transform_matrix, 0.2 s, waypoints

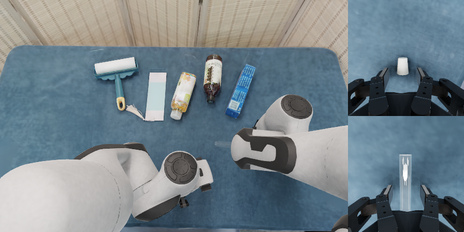R 470 -274 27, 0 0 -100, -100 7 0, 46. L 322 -13 25, 0 1 -100, -95 -31 0, 46. Camera 222 -7 858, 39 2 -92, 4 -100 0
right matrix: -0.069 -0.998 -0.002 0.470 -0.998 0.069 -0.005 -0.274 0.005 0.002 -1.000 0.027; gripper: 0.046
left matrix: 0.307 -0.952 -0.003 0.322 -0.952 -0.307 0.006 -0.013 -0.007 0.001 -1.000 0.025; gripper: 0.046

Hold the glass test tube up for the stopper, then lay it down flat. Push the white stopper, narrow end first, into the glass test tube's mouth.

right matrix: -0.069 -0.998 -0.002 0.472 -0.998 0.069 -0.004 -0.272 0.004 0.002 -1.000 0.024
left matrix: 0.308 -0.951 -0.005 0.322 -0.951 -0.308 0.004 -0.014 -0.005 0.004 -1.000 0.023
